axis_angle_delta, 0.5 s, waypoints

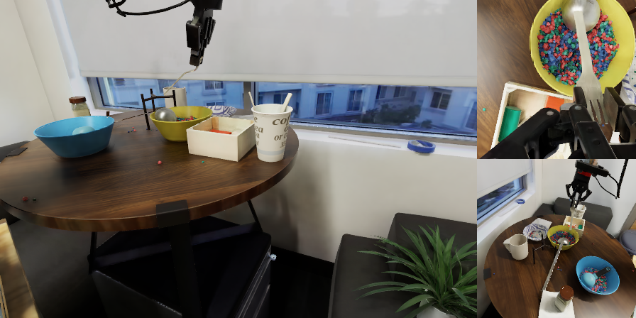R 557 47 211, -5 32 -95, 83 54 14, 23. Camera 161 -481 246, 64 64 -42, 70 -71 -2

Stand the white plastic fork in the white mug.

position: 8.8 18.7 4.9; rotation: -0.71 -0.51 0.48 35.7; gripper: 0.0
